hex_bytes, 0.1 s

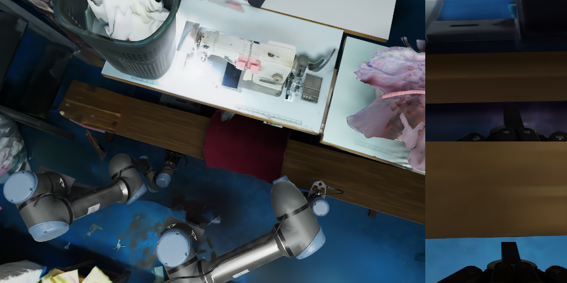R 506 1745 75, 14 96 22, 95 -7 -29, 0. L -210 2022 390, 22 58 78, 96 1 -28, 0. Camera 2155, 0 98 20, 100 0 0

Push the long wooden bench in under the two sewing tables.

7FA7FA804800800800FFB8087C6802800800800FFF
